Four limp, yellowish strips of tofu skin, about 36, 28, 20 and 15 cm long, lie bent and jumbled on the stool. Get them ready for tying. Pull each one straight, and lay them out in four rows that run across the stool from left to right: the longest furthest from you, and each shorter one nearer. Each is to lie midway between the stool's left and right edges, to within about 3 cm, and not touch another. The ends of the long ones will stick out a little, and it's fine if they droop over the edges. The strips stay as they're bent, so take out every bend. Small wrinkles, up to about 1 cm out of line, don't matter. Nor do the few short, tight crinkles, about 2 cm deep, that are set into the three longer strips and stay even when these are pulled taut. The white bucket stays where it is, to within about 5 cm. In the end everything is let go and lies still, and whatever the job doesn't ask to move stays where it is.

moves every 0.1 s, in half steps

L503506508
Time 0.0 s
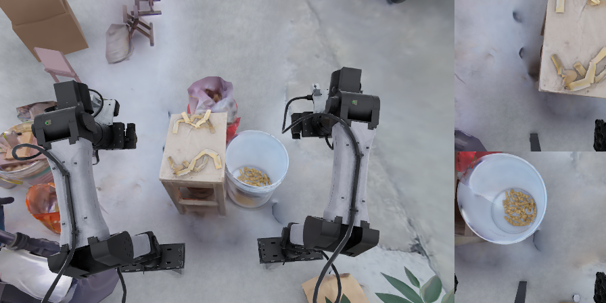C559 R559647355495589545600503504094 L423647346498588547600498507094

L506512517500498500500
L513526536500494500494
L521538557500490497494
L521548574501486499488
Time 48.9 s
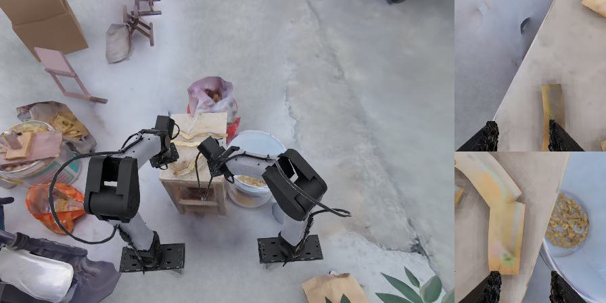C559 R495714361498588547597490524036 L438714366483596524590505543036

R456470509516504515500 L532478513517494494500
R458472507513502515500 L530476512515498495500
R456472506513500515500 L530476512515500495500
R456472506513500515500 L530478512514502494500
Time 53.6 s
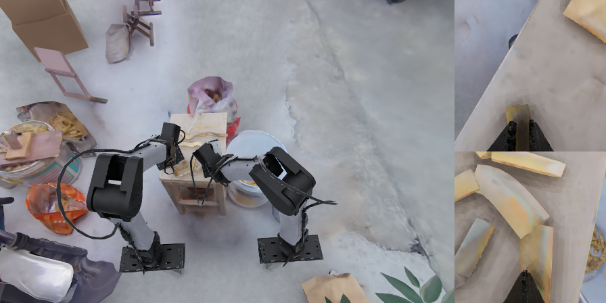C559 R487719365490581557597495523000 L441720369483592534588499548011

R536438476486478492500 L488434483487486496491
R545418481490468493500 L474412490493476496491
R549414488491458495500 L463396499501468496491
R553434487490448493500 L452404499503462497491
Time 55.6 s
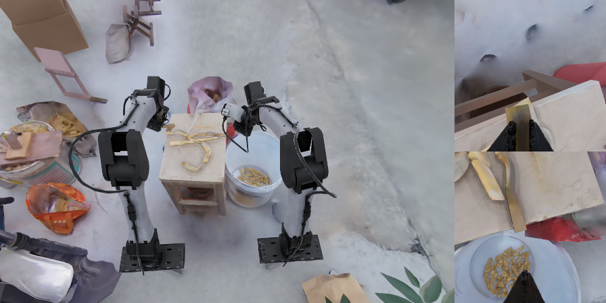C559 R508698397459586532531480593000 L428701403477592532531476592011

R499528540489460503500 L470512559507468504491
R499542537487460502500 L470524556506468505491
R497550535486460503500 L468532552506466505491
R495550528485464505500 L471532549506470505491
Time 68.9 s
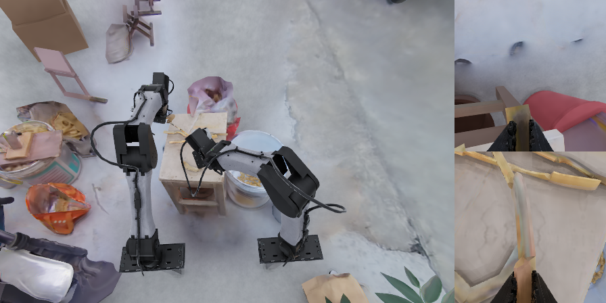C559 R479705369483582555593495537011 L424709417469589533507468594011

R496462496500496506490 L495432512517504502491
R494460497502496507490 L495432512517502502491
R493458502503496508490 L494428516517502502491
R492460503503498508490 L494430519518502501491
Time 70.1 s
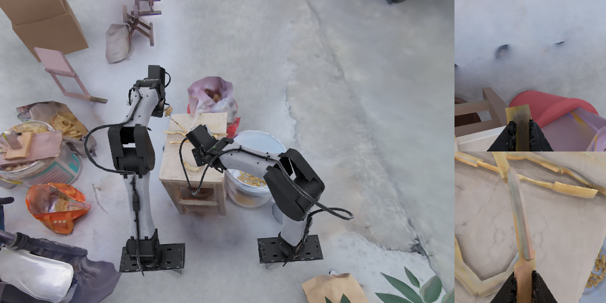C559 R478700368479581555592497539011 L423699419469586540509460591011

L501514499
L501514499
L501514499
L500516497
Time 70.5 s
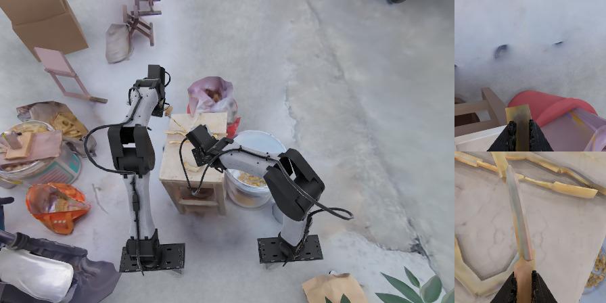C559 R478700368479581555592497539011 L423698419469586541509460591011

L501518496
L501518496
L501516496
L500514497
L500508497
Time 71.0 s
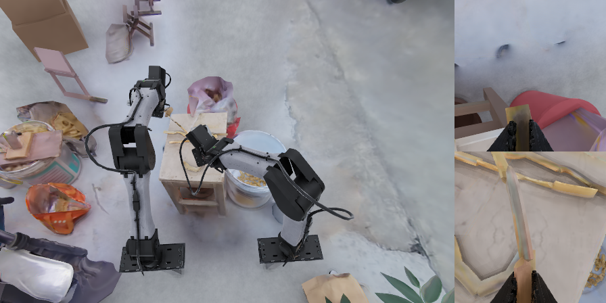C559 R479700368479581555592497539011 L423700419469587540509461592011

L500504497
hold
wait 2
R506502505499496499490
R512500508500492497490
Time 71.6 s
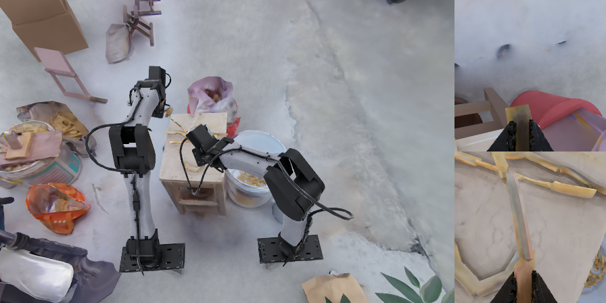C559 R479700368479581555592497539011 L423701419469587539509461592011

R525500520498480493490
R534500526495470490490
R541500535494458486490 L499498501
R541498541494450483490 L499498504
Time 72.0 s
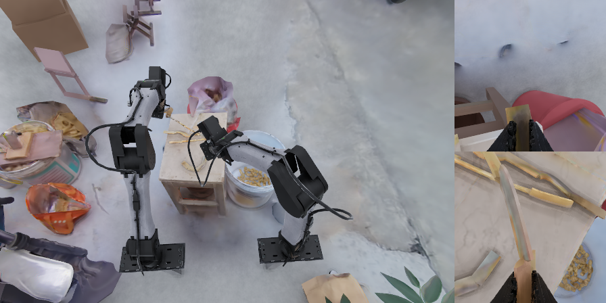C559 R486700376477582552587493549011 L423701419469587538509462592011

R538502541494444480490 L499498504
R535512538492440479490 L499496507
R533528538491438475490 L499496507
R533542538488436472490 L500496508
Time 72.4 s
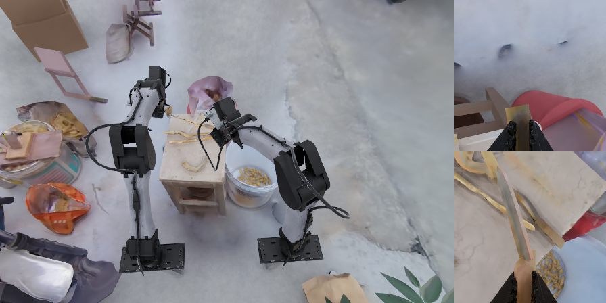C559 R493695387472583549572485567011 L423700419469587539509462592011

R533546541486438471490 L499500507
R533542541488438472490 L499502504
R533544544490440472490 L500504503
R531548543490440472490 L500504503
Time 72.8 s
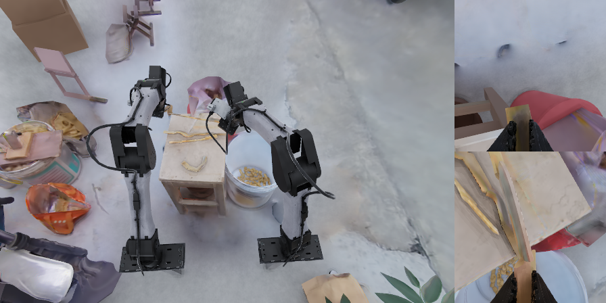C559 R498695398470586542550476583011 L423701420469587539509462592011

R532558545491440475491 L499510504
R530566547491440475491 L497518503
R530580544489444479491 L499532504497500500491
R528588540489448482490 L497546506
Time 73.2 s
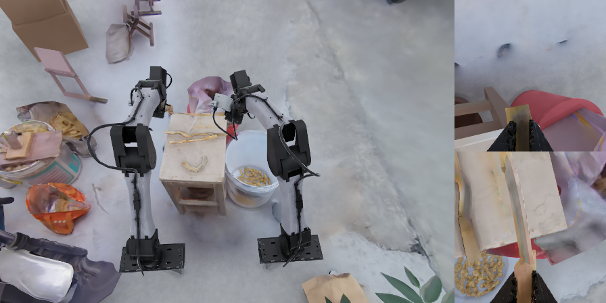C559 R501698410468587538524469592011 L424702420470587539509462592011

R523582519488462486490 L496544504496500502491
R520584508487470491490 L494550503496500502491
R517582502487478493490 L493550499
R516580506487484496490 L490550499496500502491
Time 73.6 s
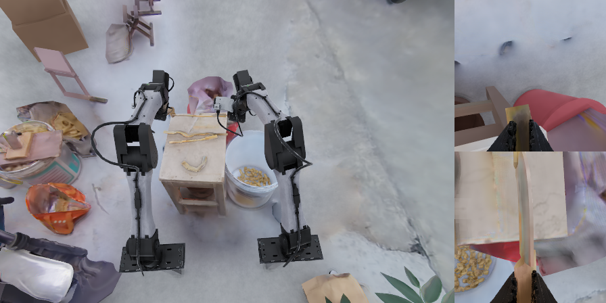C559 R503705414467588533508468594011 L424708421470588537509464593011

R516576504487488496490 L490546496
R515572498486494498490 L490542496494500503491
R514566497487496499490 L488538495494498503491
R514564497487498499490 L488536495
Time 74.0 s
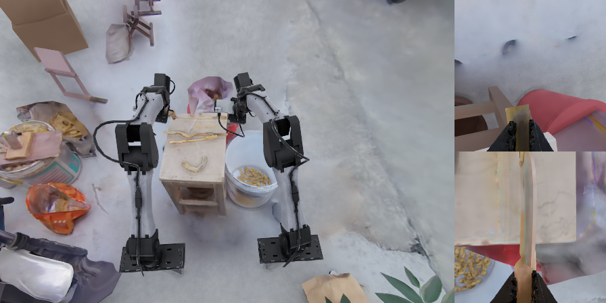C559 R503709415466589530504470595011 L425712421470588536510465593011

R514564497489500498490 L488536495
R515566498489500498490 L490532496
R515560498489502498490 L488528495
R515562498489502498490 L488530495494498503491
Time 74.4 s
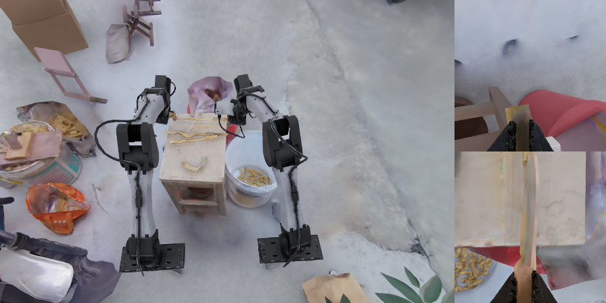C559 R503711415466590528503471596011 L425714421470588536510465593011

R515562498490502499490 L488532492494498503491
R515558498490502499490 L488528492494498503491
R514554499490502499490 L488516495
R515554498490502499490 L488510495
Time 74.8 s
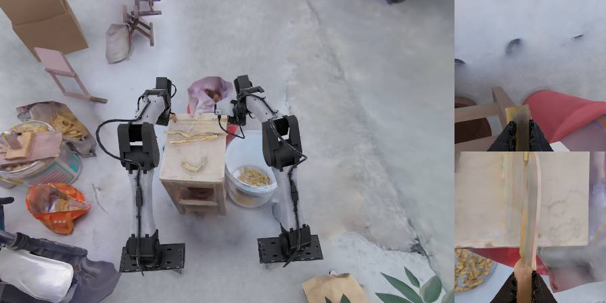C559 R503713415466590528503471596011 L425717421470589534510467594011

R515554498490502499490 L488510495
R515550498490504499490 L488510495
R515550498490504499490 L488510495
R515544498493504499490 L490510496
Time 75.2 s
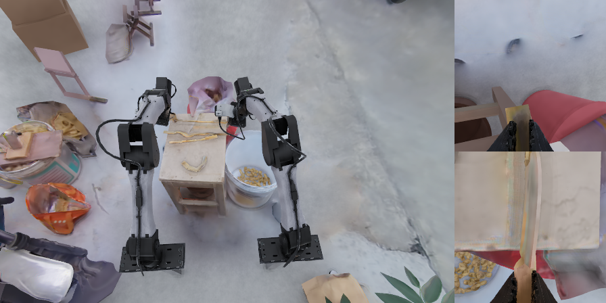C559 R503716415465590525503474596011 L425717421470589534510467594011

R513530498496502499490 L490510496
R511512500 L490510496
R511510497 L490506496
R511510494 L489502498
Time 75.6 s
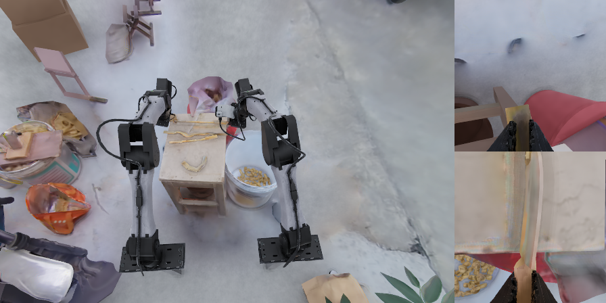C559 R503718415464590525503474596011 L425719420470589534510468594011

R510510493 L490498499
R510508495 L490498499
R510504498 L490498499
R508502500 L490498499
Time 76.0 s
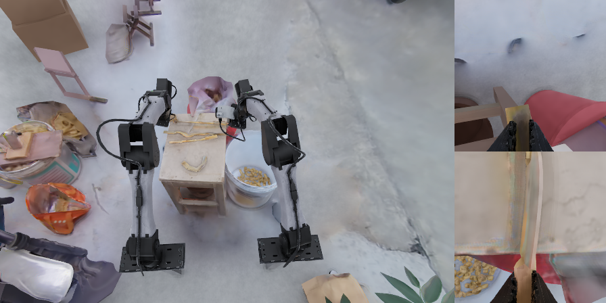C559 R503719415464590525503474597011 L425719420470589534510468594011

R508502500 L490498499
R508502500 L490498499
R508504500 L490498499
R508504500498502496505 L490498499500500503505
R508506500 L491498498
R506504500498502496514 L493496499500500503514
R506504500498502496513 L494490500500500503513
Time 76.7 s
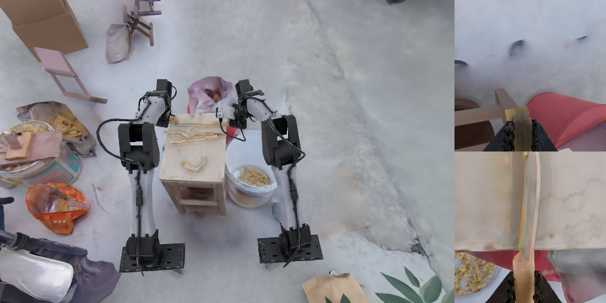C559 R506719415466591526504474596019 L423719420468589533509468594018

R501502499499502499521 L497488503501500501522
R476496491497496503513 L523488505501506496514
R460488487497492506507 L540486507501510490507
R454482485497492506500 L547480508501510490500
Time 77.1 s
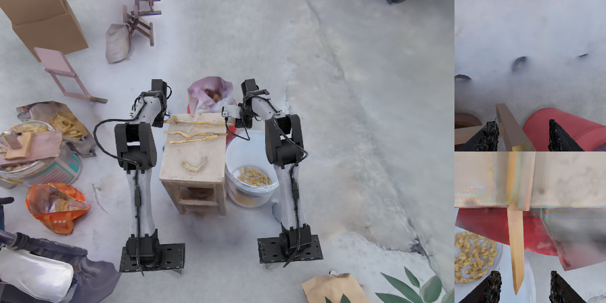C559 R511720417470592527508474596036 L417719419463587531506469595036

R453460486499490507500 L550464505500510489500
R451438488502490507500 L552446502498510487500
R441416484503486508500 L563432488494510483500
R431402477505482510500 L574430470487508482500
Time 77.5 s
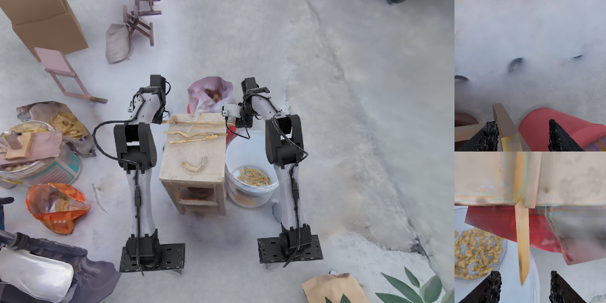C559 R511718415471593524507477597036 L417713420462587531506469595036

R414404461505478510500 L591446443478506477500
R397408449507474510500 L608452428472506474500
R403412454509476511500 L605466434476506475500
R402414453510478512507 L609464429479504473507
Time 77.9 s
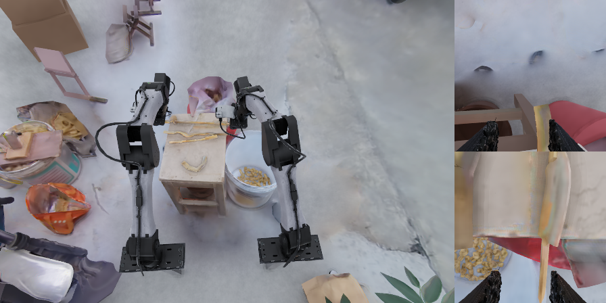C559 R504714410470593520500479598037 L422711412464591520504480598037

R406424449510478512507 L609462424482502470507
R415434451508480512500 L601460429486502471500
R409438454509480514500 L600460427485502469500
R411436461512480514500 L596458434486500471500
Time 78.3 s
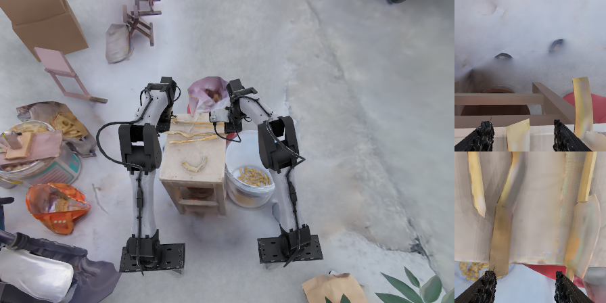C559 R499714404470594516495482598042 L428712404468594511501488599042

R415436462512482517500 L595464435486500471500
R422432472515484516500 L587466441488502472500
R427432482516484518500 L583468446489502474500
R429432489516486518500 L579468453491500475500
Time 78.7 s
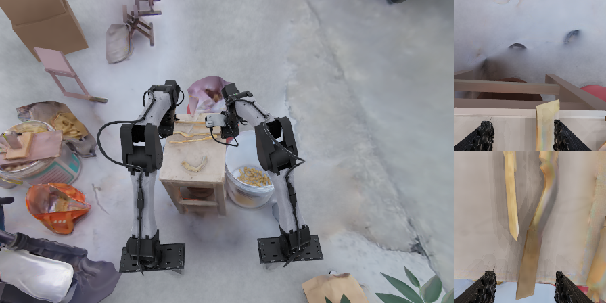C559 R495715400470594513491483598042 L432714399471596505499494600042

R429434489516486518500 L575468457491500475500
R427436487516484518500 L575468460491502475500
R429436486515484519500 L573470459491502475500
R433434490515486519500 L571472462492502476500
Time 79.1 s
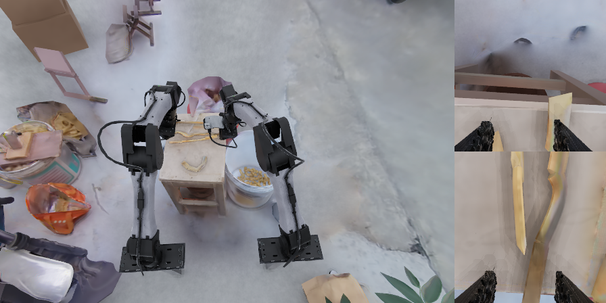C559 R494716399470594513490483598042 L434714397473596503497496600042

R435434491515486519500 L568476462492502476500
R433434490515484519500 L568476465492502476500
R433434490515484519500 L567472469492504476500
R435432491515484519500 L567468472493504478500
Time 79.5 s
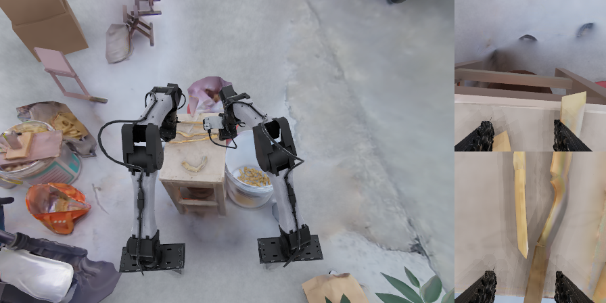C559 R493717398469594513489483598042 L435716396475597500495499600042

R437432491515486519500 L564468472495504479500
R437432491515486519500 L563468473495504479500
R437432491515486519500 L563468473495504479500
R442434495513488518500 L563466473495504479500
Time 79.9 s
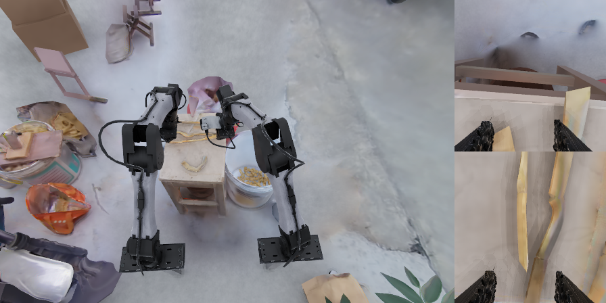C559 R489713397466593515486479597042 L437716395476597499496500600042

R460450499509492514500 L556468475495504482500
R482476502503496508500 L540470483498502485500
R496496504 L521480489498500490500
R500500506 L508494494498498493500
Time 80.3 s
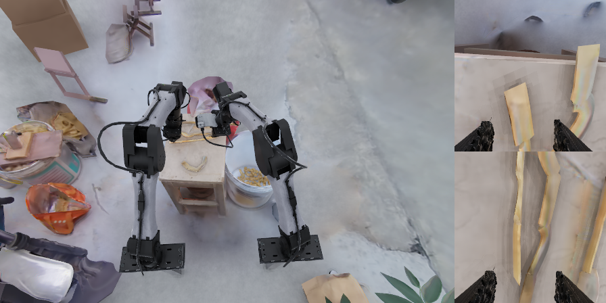C559 R485708396461591516484476596042 L443712392482598499497501600042

R502502507
R503502508 L499504501
R503502506 L496504504
R503506503 L496504504
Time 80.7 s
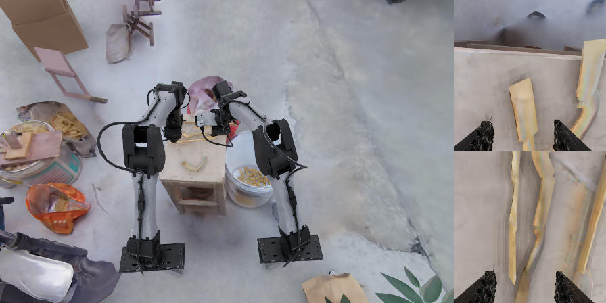C559 R484707397460590517484475595042 L444712392484599498497502600042

R503510500 L496504504
R503510500 L496504504
R503508500 L496504504
R501508499 L497502503
R503510497 L499504504
R503510497 L499502504
R503510497 L499502504
R503510497 L499502504
R503510497 L499502504
R503510497 L499502504
R503510497 L499502504
R503510497 L499502504
R503508497 L499502504
R501506499 L497502503
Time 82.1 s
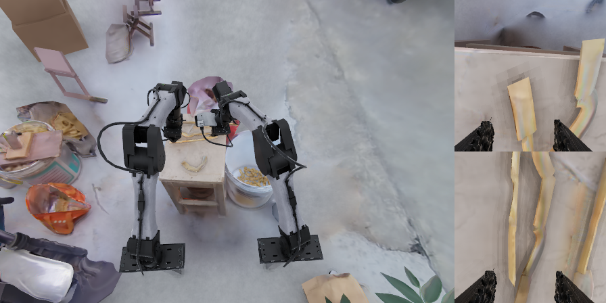C559 R484708397460590517484475595042 L444711392484599498497501600042

R501504499 L499504501
L499504501
L500504500
L499504499
L499504499
R500506497 L499508499
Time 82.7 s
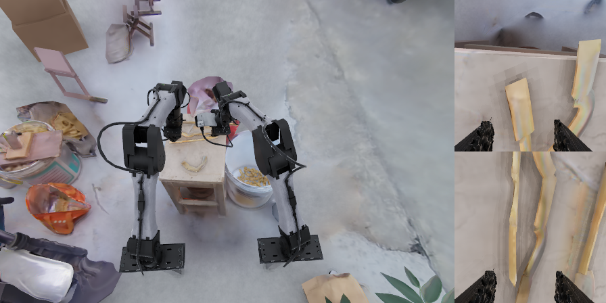C559 R484708397460590516484475596042 L444711392484599499497501600042

R500512494500502500500 L498512496
R497524492 L497524492
R497538489 L495536487
R494538495 L495546485
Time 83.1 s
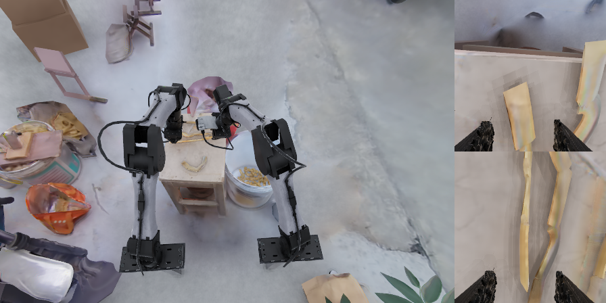C559 R485711396461591515483478596042 L444714392483599499497501600042

R492536500506504503500 L497542492
R489530506506504503500 L496540496
R489528506506504503500 L497542497
R489522506506504503500 L496540496
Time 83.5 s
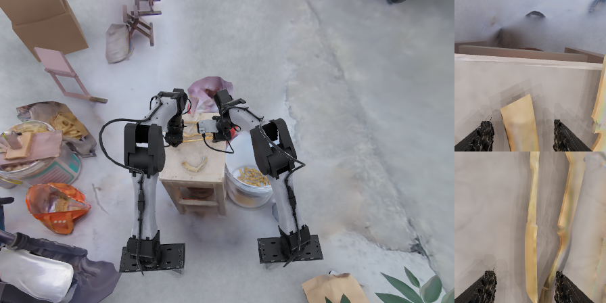C559 R485716395461591516484477596042 L444720392484599499497501600042

R490524502 L496534496
R490520502 L495530493
R490514502 L494530492
R491514498500504500490 L495530490497502500492
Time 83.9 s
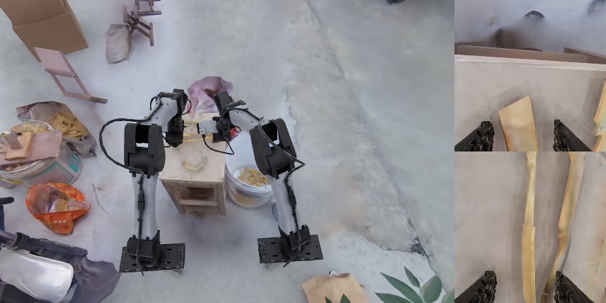C559 R485718396460590517484475595040 L444720392483599499497500600041

R493514496500504500490 L495530490496502502492
R494516495499502499483 L495530490494500500484
R495520490496502499489 L495530490496500499488
R495522487496502499483 L497530492496500499482
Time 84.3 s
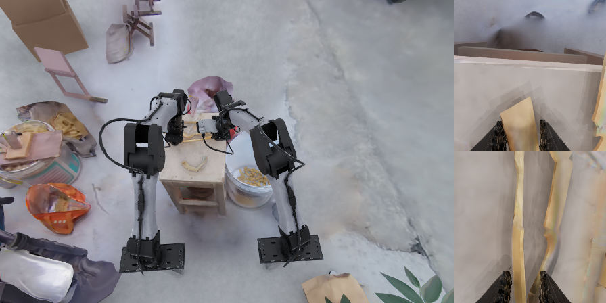C559 R484717398460589520485472595020 L443720391483599499497500600022

R497524483494502497489 L497530492496500499487
R498526482494500497489 L495530493496500499488
R499524486494500497494 L497532492496500499493
R501524487494500497490 L497530492496500499489
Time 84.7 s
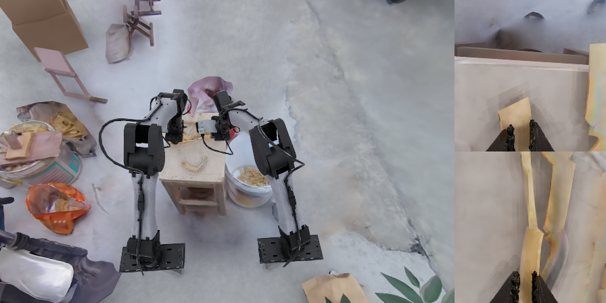C559 R484717397460589519485473595011 L443720391483599500497500600011

R501524487494500497490 L497532492496500499490
R501514484494500497490 L498520490496502499490
R502506483494502497490 L497508489
R502484477493504499490 L498482487496504499490
R503462473493506499490 L498454485494506497490
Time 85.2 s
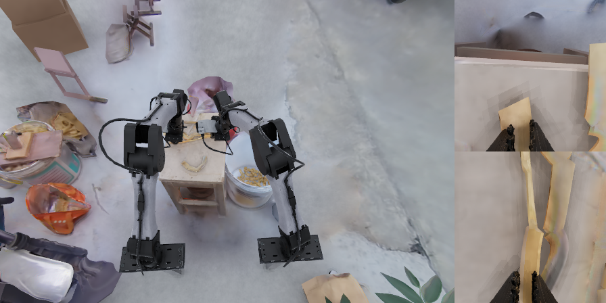C559 R484717397460589520486473595011 L443720391483599500498500600011

R505450459492512503490 L498440485496514496490
R509440446489518506490 L498428482497520494490
R515450440489524509490 L496444480497526492490
R515458451495526512490 L494454483500526489490
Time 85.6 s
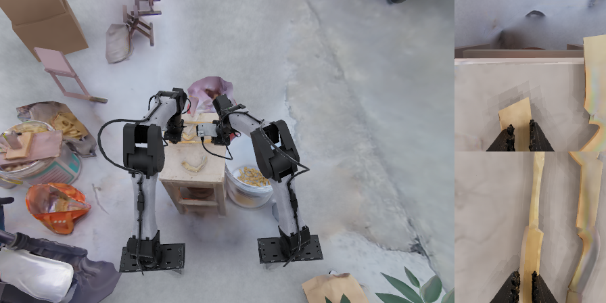C559 R485717389461591515493480598011 L444718391485599499507502600011

R514464470499524513490 L491464486501524490490
R511472491505520513490 L484478488501516493490
R509476502505516510490 L483482495504512496490
R509482502503512508490 L483484498504508498490
